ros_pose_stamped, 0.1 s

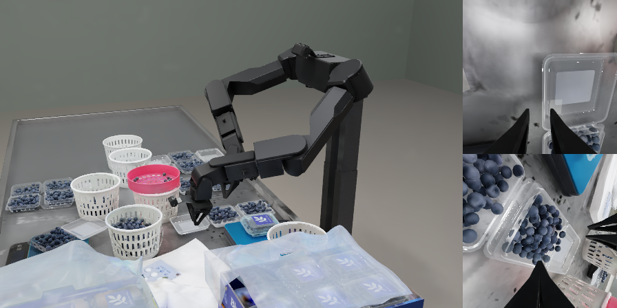R 428 85 77, 44 52 -73, 56 47 68, 0. L 579 203 58, 10 -18 -98, 4 -98 18, 23. Camera 997 1681 858, -33 -88 -34, -94 35 0
right_pose: {position: {x: 0.4284, y: 0.0849, z: 0.0767}, orientation: {x: 0.372, y: 0.852, z: 0.352, w: 0.105}}
right_gripper: {position: 0.0000}
left_pose: {position: {x: 0.5794, y: 0.2029, z: 0.0580}, orientation: {x: 0.994, y: 0.023, z: 0.049, w: 0.090}}
left_gripper: {position: 0.0229}

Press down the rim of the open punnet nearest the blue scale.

right_pose: {position: {x: 0.4360, y: 0.0781, z: 0.0692}, orientation: {x: 0.337, y: 0.866, z: 0.350, w: 0.119}}
left_pose: {position: {x: 0.5803, y: 0.1952, z: 0.0531}, orientation: {x: 0.994, y: 0.023, z: 0.046, w: 0.092}}
left_gripper: {position: 0.0240}
